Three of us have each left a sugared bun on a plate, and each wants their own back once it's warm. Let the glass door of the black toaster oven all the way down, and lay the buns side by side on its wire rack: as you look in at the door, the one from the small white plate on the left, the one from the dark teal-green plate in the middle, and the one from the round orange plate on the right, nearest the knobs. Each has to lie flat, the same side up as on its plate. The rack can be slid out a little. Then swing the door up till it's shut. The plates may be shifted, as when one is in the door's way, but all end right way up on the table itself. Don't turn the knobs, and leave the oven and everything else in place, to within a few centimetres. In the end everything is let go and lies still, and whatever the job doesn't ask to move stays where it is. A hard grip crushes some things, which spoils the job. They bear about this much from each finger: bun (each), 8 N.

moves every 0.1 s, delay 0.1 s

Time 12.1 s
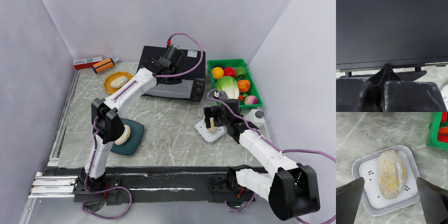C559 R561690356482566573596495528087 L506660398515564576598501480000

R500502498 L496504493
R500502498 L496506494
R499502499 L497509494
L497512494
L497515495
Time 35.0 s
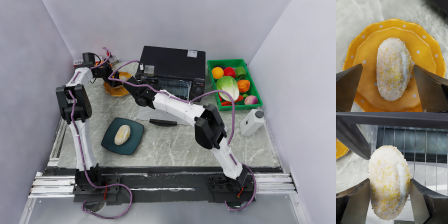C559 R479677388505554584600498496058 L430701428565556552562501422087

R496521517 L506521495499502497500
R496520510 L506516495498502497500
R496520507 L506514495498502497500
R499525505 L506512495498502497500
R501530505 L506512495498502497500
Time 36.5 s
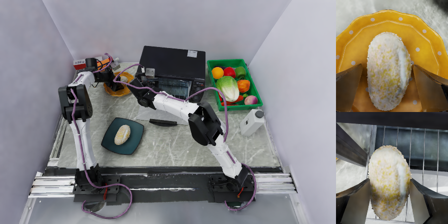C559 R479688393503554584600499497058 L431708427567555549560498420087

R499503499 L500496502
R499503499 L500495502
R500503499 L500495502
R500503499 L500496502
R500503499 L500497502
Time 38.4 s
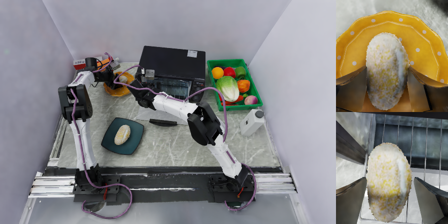C559 R479690393503555583600498498080 L431707427567555549560498420059

R500493501
R500493501
R500493501
R500481500
R500468499 L500499498
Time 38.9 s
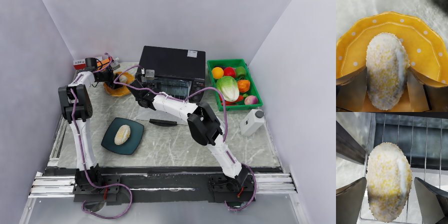C559 R479690393503555583600498498080 L431707428567555550560499420059

R500455498 L500485498
R499442497 L500471498
R499434489500501502500 L500448495
R501432479498501501500 L500427493500499501500
R503447456493501500500 L501421477501496501500
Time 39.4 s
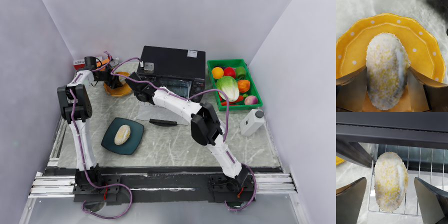C559 R478673393502555584600500497080 L431700426567555549560497420059

R502469435489500499500 L503427458501492501500
R512496421485499496500 L504449438499489500500
R523499418486499498500 L503468432499487500500
R546493437491498501500 L501480437500485501500
R560484459497498505500 L500485441501484501500
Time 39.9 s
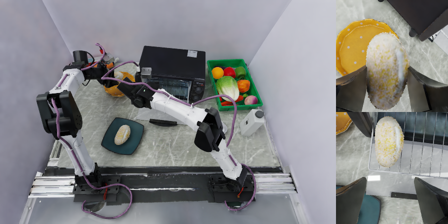C559 R482673367504567574600492502080 L434678402562556556569497427059

R565481479503496508500 L505484445502484502500
R563481494506495510500 L511482446503483502500
R560485501507493509500 L524482451503483502500
R558488502508491507500 L535486453502482501500
R557489501508490506496 L546491465501480500500
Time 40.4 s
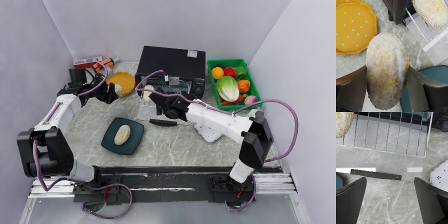C559 R512672359500568573600496505080 L441670375550555566580499440059

R557490500508489505500 L552497474500478500500
R557489500508488505495 L557502489499477500500
R558491500507488504500 L557505499499476500500
R558493499507487503500 L557507508500475501500
R557494498507486502500 L558507513501474501500
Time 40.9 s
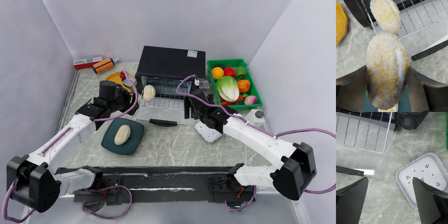C559 R541672356492565576599499511074 L469669362543556571586499449059

R556496496507484502500 L560503517503474501500
R556496495506483501500 L563494520506474500500
R545496496506483501500 L565489521507475498500
R534496497506483501500 L566490519507475498500
R511497498504483500500 L565496515505476499500
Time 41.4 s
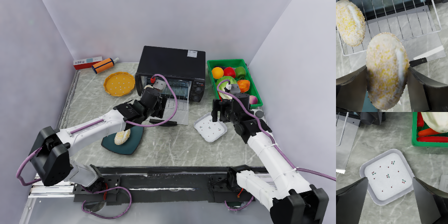C559 R568673354488561578599500515074 L497671362529557577594499465059

R498496500504486500500 L564502510504477501500
R490494501503489500500 L551505508503479503500
R490495502503492501500 L539507507503481504500
R493495502503494501500 L516507507502485505500
R494495502503495501500 L500506507502488506500
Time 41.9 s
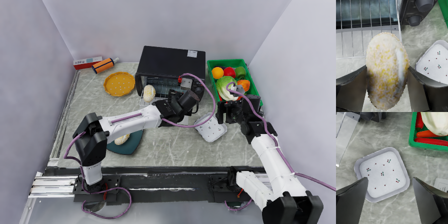C559 R569673353480561577597501524074 L521670363518555582598496480059

R496495502502497501500 L492506506502491506500
R497495503 L493506507503493506500
R499496502 L496505507503495505500
R500496502 L498504507503495505500
R501497502 L499504506502496504500
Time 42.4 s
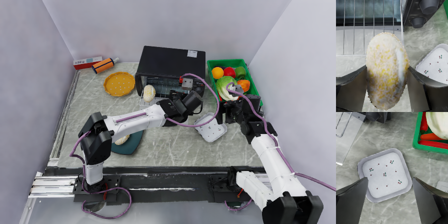C559 R567673354477560577596501528074 L520671363513555583599499486059

R501498502 L499504504502497503500
R501498501 L498503501
hold
hold
hold
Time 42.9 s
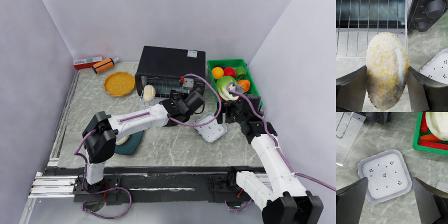C559 R567672354477559577596501528074 L519672364508554584599502489059

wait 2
L502504511
L503506522
L505509535
L507509545
L508506551
L509503550500502497500
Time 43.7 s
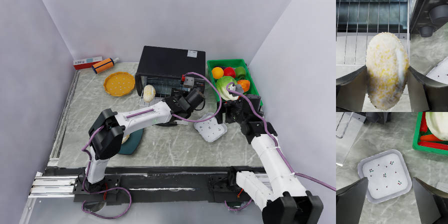C559 R567672354477559577596501528074 L520677374505554584599505491059

L511505543500503497500
L512509537500504497500
L510514526500504497500
L508516520500504497500
L507515515500504497500
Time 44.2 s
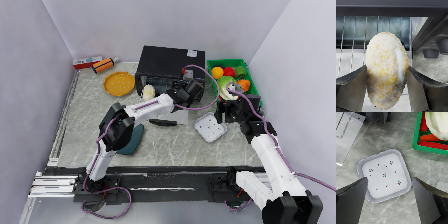C559 R567672354477559577596501528074 L521682385505555584599505491059

L506514512501503496500
L504518510500503497500
L502523509499503498500
L501520508499503499500
L501515507
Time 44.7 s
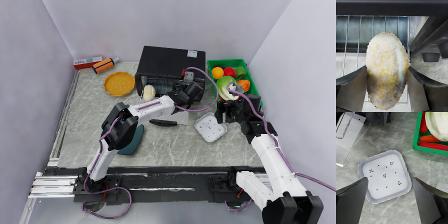C559 R567672354477559577596501528074 L523687387507554584599503490059

L500509507
L501505507
L500505506
L499506505
L499506505
